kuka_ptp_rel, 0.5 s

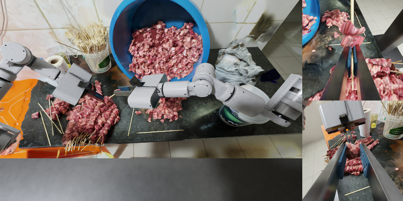R joints -37 84 25 -88 58 39 4, 415 127 252, 27 88 -39, 91 -36 -18, 20. L joints -125 -67 123 -91 -82 87 61, 431 217 167, -12 -74 -66, -99 17 -1, 2. Torso joints 224. Base. Head 0 56. Camera 61 2 710, 56 0 -83, 0 -100 0

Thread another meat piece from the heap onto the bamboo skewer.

R: PTP_REL {A1 -1.11, A2 2.29, A3 -0.80, A4 3.98, A5 -0.02, A6 -2.14, A7 -2.39}
R: GRIP(7.4)
L: GRIP(0.0)
